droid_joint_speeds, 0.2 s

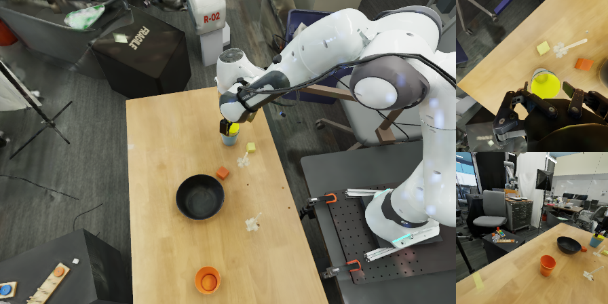R joints -36 34 -6 -111 5 144 -13, 458 -411 104, -2 1 -100, 53 85 0, 88. Camera 546 222 1006, -6 -50 -86, -99 11 0

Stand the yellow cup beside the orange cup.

[0.00, 0.04, 0.00, 0.01, 0.01, 0.03, 0.00, 0.00]
